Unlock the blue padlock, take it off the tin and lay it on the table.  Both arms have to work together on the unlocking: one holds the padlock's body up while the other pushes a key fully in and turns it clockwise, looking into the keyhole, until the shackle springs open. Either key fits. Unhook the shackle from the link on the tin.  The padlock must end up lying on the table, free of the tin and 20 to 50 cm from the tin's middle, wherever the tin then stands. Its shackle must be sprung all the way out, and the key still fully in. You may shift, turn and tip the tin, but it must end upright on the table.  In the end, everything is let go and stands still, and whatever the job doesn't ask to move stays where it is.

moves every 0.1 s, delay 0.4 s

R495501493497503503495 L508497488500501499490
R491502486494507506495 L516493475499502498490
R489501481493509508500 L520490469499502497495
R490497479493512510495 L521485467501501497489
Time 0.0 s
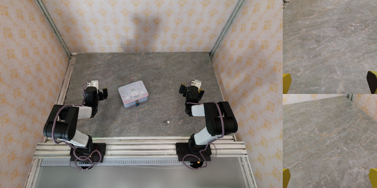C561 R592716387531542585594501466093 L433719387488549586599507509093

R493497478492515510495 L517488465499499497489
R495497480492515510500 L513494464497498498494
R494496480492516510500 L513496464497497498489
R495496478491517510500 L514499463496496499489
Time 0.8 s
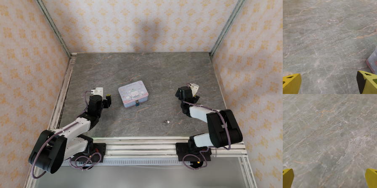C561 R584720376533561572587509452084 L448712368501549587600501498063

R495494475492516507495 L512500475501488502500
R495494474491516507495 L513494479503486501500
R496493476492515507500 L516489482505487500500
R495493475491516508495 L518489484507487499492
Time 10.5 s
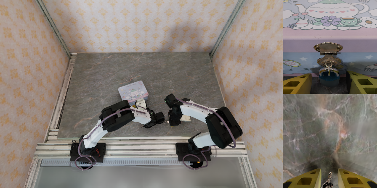C561 R556736333497600500508500400016 L500732365464538585592502538041

R497501497
R497501497
R497501497
R497501497
R497501497
R497501497
R497500498
R498499498
R498499498
R497499498
R497499498
R498499498
R498499498
R498499498
R497499498
R497499498
R498499498499500500486
R498499498499500500486
R498499498
R498499498
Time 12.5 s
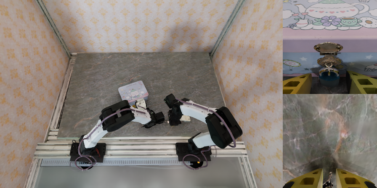C561 R556736333497600500508500400014 L500732365464538585592502538041

R498499499
R498499499
R498499498
R498499498
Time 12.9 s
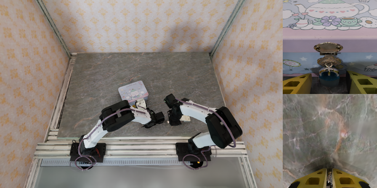C561 R556736333498600500509500400005 L500732365464538585592502538041

R498499499
R498499499
R498499499
R498499499
R498499498
R499498505499493501496 L498501507
R499497511499486500496 L495500513
R499496516499478500496 L492501520
R498495519500474500496 L490500524
R497495523502472501496 L491497528
R495495526503471501496 L494494530501501497500
R493496527503470501496 L494493531500502496500
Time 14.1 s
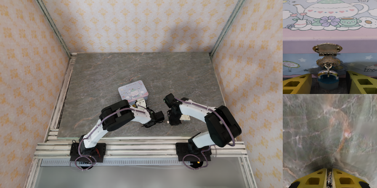C561 R556736334499600497518498402005 L499733367463538585592503538041

R492496527504470501496 L494493531500502496500
R490496527504469501496 L494493532499503496500
R500500500500500500496 L500500500500500500500
R500500500500500500496 L500500500
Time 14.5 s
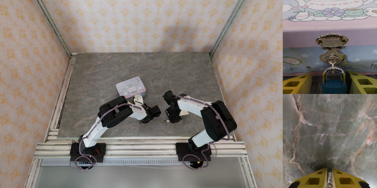C561 R555736337500600494543495410005 L494734375461536585591505540041

R501499497501504500496 L502500497
R502499498 L502500500
R502499498 L502500500
R502499498 L502500500
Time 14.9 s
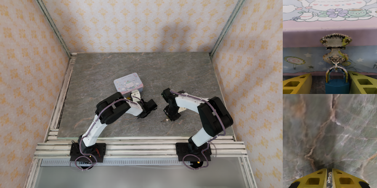C561 R554735339500600493553494415005 L491734380459535584591506542041

R504495500504499500496 L504499504497501495500
R505491502508496500496 L507497507495502492500
R504490507507490500496 L507497511492502491500
R502489514507483500496 L506497515490502490500
R497490520506478500496 L504496518488502489500
R494490525506475500496 L501495519486503490500
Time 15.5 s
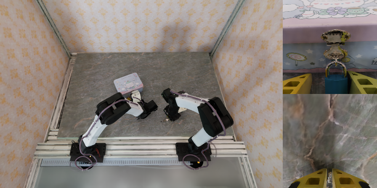C561 R554735339500600494552495415004 L491734380459536584591506542041

R490491527505473500496 L501494519485503490500
R488493526505472499496 L501494519485503490500
R488494524504471499496 L503494515484504489500
R486494523504471499496 L504494511483504489500
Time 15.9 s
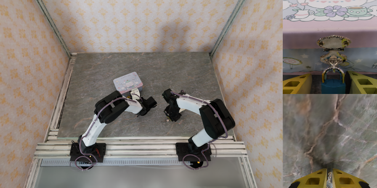C561 R554735340499600496566497425004 L490735384461545580590503542041

R485494523504471500496 L506493505481504488500
R485494521504472500496 L508493501481504488500
R489493517504479500496 L509493498485504489500
R489493514504481499496 L510493494485503489500
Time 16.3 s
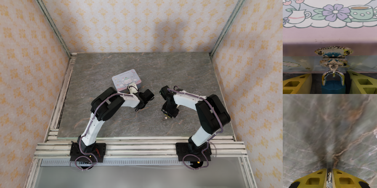C561 R550735345500600496583498444004 L488735389463557573590503543041

R490493513504482499496 L511492492486503490500
R489494514504483499496 L512492491486503489500
R493494513504487499496 L511492491488502490500
R493494512504487499496 L511492491489502489495
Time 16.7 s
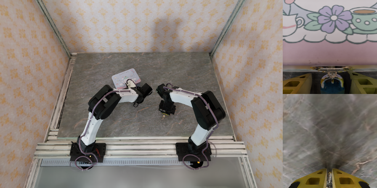C561 R547735348500600496592499461004 L488735390467569565591504542041

R492495512503486500496 L511492491488501489495
R489496512503484500496 L511492491488501489500
R490496512503486500496 L510491493490501489500
R493496510503490500496 L509491495493500491500
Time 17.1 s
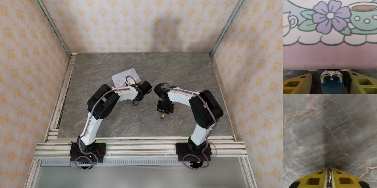C561 R545735349500600497597499475004 L489735388470577556591506541039

R495496509503494500496 L509491496495500492500
R495496509503496500496 L509491496497500492500
R495496509503497500496 L509491498498500492500
R495496509503497500496 L509491499498500493500
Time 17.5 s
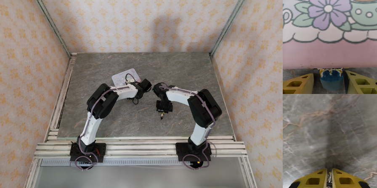C561 R543735350501600497599499486004 L489736387473582550591506540037

R497496508503498500496 L508491499499500494500
R498496507503498500496 L506491502500500495500
R498496507 L504491503502500496500
R498497506 L503493504502500498500
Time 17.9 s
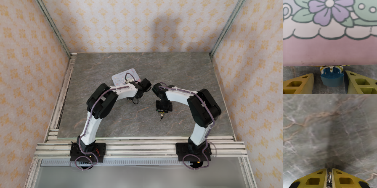C561 R542735350501600497599499489004 L490736385475585547592505540037

R499498504 L501496504
L501499503
L500501502
L500501502
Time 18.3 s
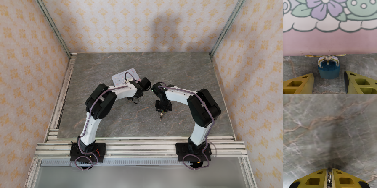C561 R542735352501600499600499490004 L491734385479586546592502540037

L500501502
L500501502
L500501502
L499501501
L499502501
L499502501
L499502500
L499502500
L499502500
L499502500
L499502500
L499502500
R500501500 L498502502500499500500
R500502500 L498502503
R500502499 L498502505500498500500
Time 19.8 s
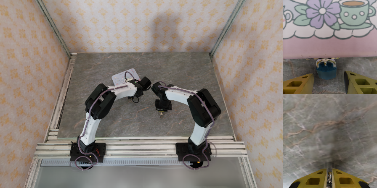C561 R542735352501600500600499490004 L492733386479586547592501540037

R500503499 L498502506500497500500
R501503499 L498503504
R501503498 L497507500
R501503498 L497508498
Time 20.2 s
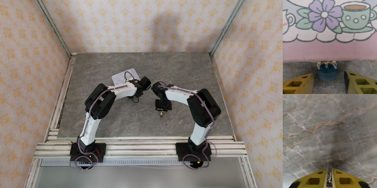C561 R542735352501600500600499490004 L491732387479586547591501540037

R502503497 L497508498
R502503497 L498508498
R502503497 L498508498
R502503497 L498506498
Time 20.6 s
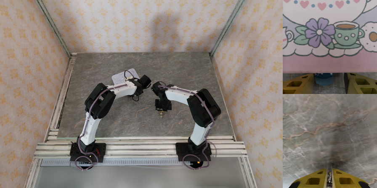C561 R541735353500600501600500490004 L492731388479585548591499542037

R502503497 L498503498
R502503497 L498501498
R502502497 L499500498
R501501498 L499500498
hold
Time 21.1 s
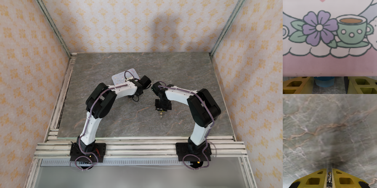C561 R541735353500600501600500490004 L491733388478585547591500542036

hold
hold
hold
R500500499499500500526 L500500500500500500464
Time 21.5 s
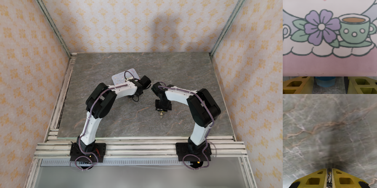C561 R542735352501600500600499490004 L491733388478586547590501543036

R500500499500500500526 L500500500500500500464
R500500500500500500518 L500500500500501500478
L500500500500501500478
L500500500500501500478
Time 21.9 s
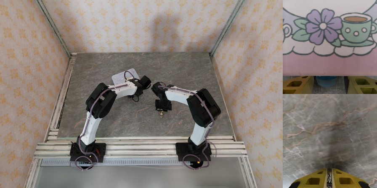C561 R542735352501600500600499490011 L491733388477586546590501543023

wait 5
R500493499507502500500 L501498498495500497490
R500486499514504499500 L501497496490501495490
R500481499520505498505 L503494495487501491490
R500476501523506499505 L504493493485502489490
R498475509527507500500 L506491492484504487490
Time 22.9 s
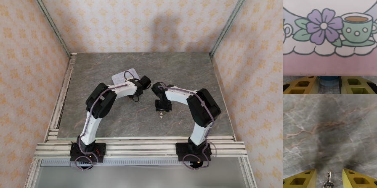C561 R542735352501600500600499491029 L491733388477586546590501543023

R498477512529506501500 L508489491484505486490
R498480512530506500500 L508488490484505484490
R498481511531506501500 L508486489484505482490
R497481513531506502500 L508485488484506481490
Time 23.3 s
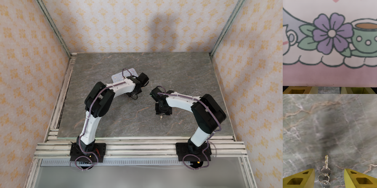C561 R542732347505599516600496491033 L490733387484592536590499543023

R497480514532506502500 L509484488485506480490
R497480516532506503505 L510484488485506479490
R497481515533506504505 L510484489486506478490
R497482515533506506500 L511483489486506477490
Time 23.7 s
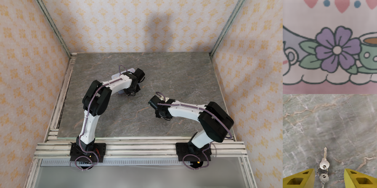C561 R543731345509592537599494491033 L490732387497597523591493542023

R496482515534506507500 L512483489487506477490
R495481516534506508500 L512484490490505482490
R494481516534506508500 L513486490494505487490
R494482515526506508500 L513487491496504491490
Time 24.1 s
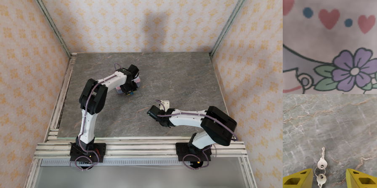C561 R543732345512580558599491492038 L490731386514598511590483541023

R495484514519506508500 L513488491497504492490
R495483513513506508500 L512488491497504492490
R496486510510505507500 L512488491497504492490
R498489507507504505500 L511489492497503493490
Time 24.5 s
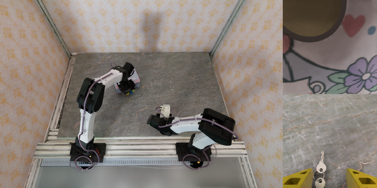C561 R543731345511564576599494491038 L490730386523597505588477541023

R498490506506503504500 L509490493497502495490
R499492505505502503500 L505492496499501497490
R499494503503502502500 L503493500
R499496502 L501495502
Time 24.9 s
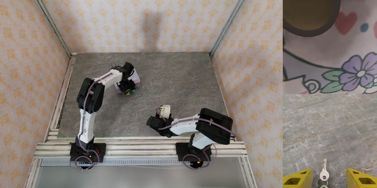C561 R543729347511558580599498488038 L491729385527596503588474540023

L500496504
L500497504
L500497504
L500498504
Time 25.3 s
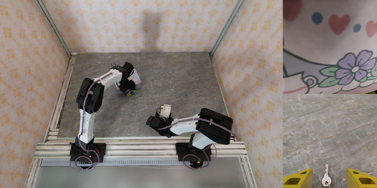C561 R542728349512555582599501486038 L492728383529596500588473540023

L500499503
L499500503
L499500502
L499500502
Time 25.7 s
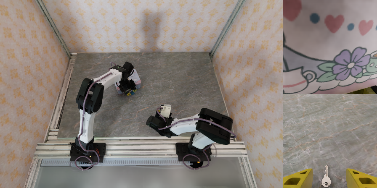C561 R543727349512555583599501485038 L492727383530595500588472540023

L499500502
L499500502
L500501502
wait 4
R500505499500499500495
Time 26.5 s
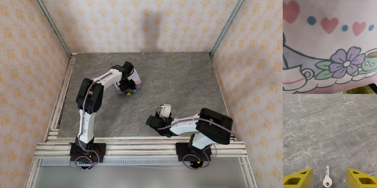C561 R542727349511555583599502485038 L492727383530595501588472540023

R499508499500500501495
R499511499
R499511499
R499513499500500500492
R499513499500500501492
R498515499500500501495
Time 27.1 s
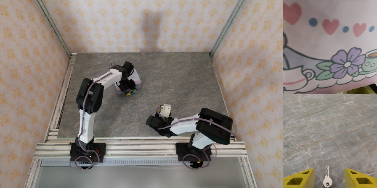C561 R542727349512555583599501485033 L492727383529596501588473540023

R499514499
R499512499
R500509498
R501508498
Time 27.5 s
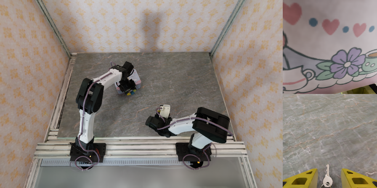C561 R542730349512556582599501485026 L492727383529596501588473540023

R502508498
R502508498
R503508498
R504508497
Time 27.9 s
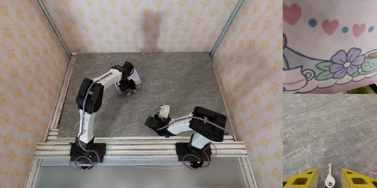C561 R541731349512555582599501485025 L492727383530596501588472540023

R504506498
R502503499
hold
hold
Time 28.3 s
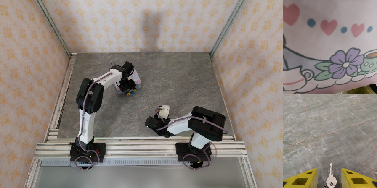C561 R541732349512555582599502485025 L492727383530596501588472539023

hold
hold
R500503499
R499506498
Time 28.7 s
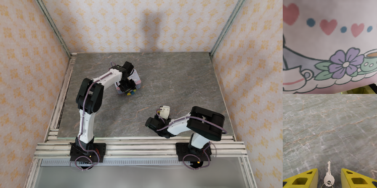C561 R541732349511555583599502485025 L492727383530596501588472539023

R499507498
R498507499
R499504500
R499502500
R499502499
R500502499
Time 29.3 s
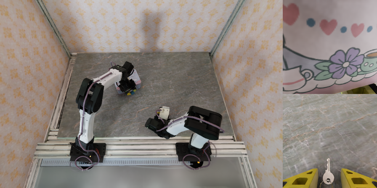C561 R541734348512556582599501485025 L492727383530596501588472539023

R500502499
R500502499
R500502499
R500502499
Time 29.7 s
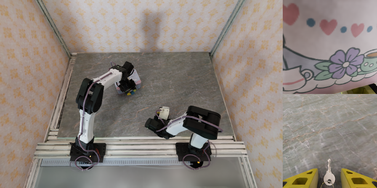C561 R541734349512555583599502485025 L492727383530596501588472539023

R500502499
R500502499
R500502499
R500502499
R500502499
R500502499
R500501499499499500484
R500500499499499500484
R499500499499499500492
R499501498
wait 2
R499500499499499499505
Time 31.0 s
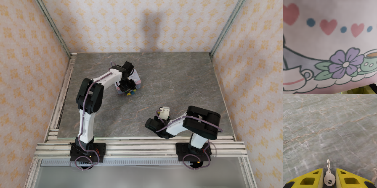C561 R541734349512554583599502484013 L492727383530596501588472539023

R499489499
R499478499
R495468502
R492460508
R479460515506497498500
R472463519509493495500
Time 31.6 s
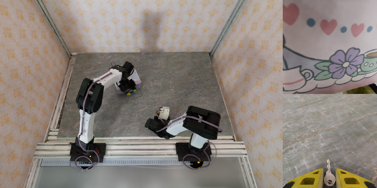C561 R541734348511556582599502485013 L492727383530596501588472539023

R477471517509493493500
R472472521511492493500
R464472526513491494500
R463471528514492496500
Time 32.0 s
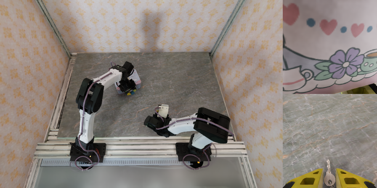C561 R536726349507556583599503489013 L492727383530596501588472539023

R458469530516491497500
R455469532518490497500
R461470528517492498500
R460472529519490499500
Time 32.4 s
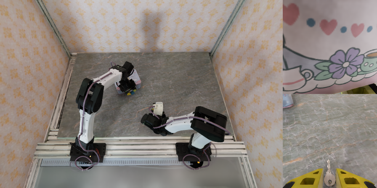C561 R529725353502553585600495500013 L492727383530596501588472539023

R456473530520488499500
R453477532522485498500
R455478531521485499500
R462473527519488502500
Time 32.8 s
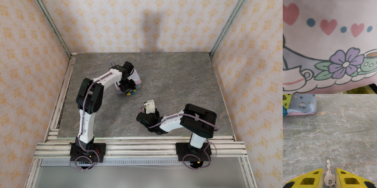C561 R520724357495547588599488512013 L492727383530596501588472539023

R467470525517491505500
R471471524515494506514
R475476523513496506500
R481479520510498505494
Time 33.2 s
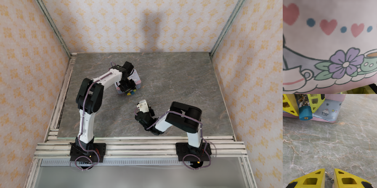C561 R509728363483537591593476528008 L492727383530596501588472539023

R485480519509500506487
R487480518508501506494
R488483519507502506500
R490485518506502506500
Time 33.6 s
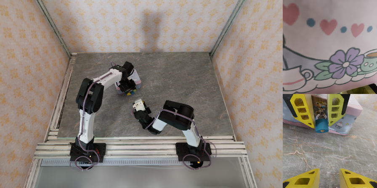C561 R503728366476531592590473533015 L492727383530596501588472539023

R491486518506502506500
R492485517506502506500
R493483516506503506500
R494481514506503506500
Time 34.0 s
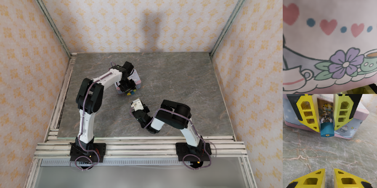C561 R501729368474530592590473534008 L492727383530596501588472539023

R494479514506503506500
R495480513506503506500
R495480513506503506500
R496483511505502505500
